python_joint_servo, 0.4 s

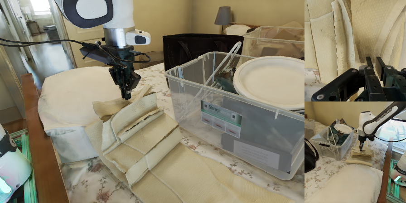R joints -17 -11 15 -152 4 139 -19, 406 -19 235, -2 0 -100, -24 97 0, 12. Camera 185 -547 539, 45 74 -51, 84 -54 -4
arm.servo_j([-0.291, -0.194, 0.255, -2.653, 0.077, 2.420, -0.334])
arm.gripper.move(0.012)

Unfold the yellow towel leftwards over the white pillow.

arm.servo_j([-0.209, -0.335, 0.313, -2.678, 0.161, 2.323, -0.250])
arm.gripper.move(0.000)
